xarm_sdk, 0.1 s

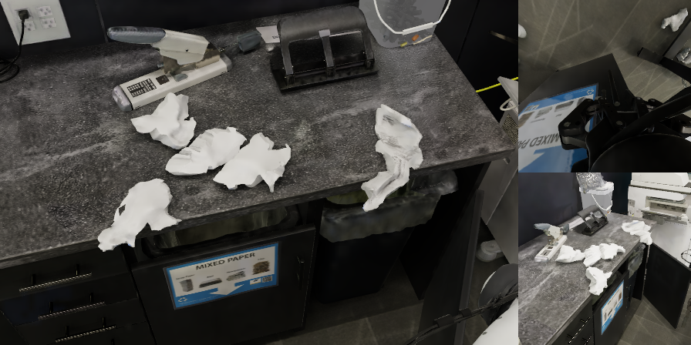R 171 -454 -293, 23 9 -97, -36 93 0, 45. Camera -7 204 1036, 53 -31 -79, -51 -86 0
arm.set_servo_cartesian([170.8, -453.9, -293.0, -180.0, 14.3, -159.1])
arm.set_gripper_position(430)

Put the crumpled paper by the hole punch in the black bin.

arm.set_servo_cartesian([164.3, -456.6, -274.7, -180.2, 11.8, -159.8])
arm.set_gripper_position(424)
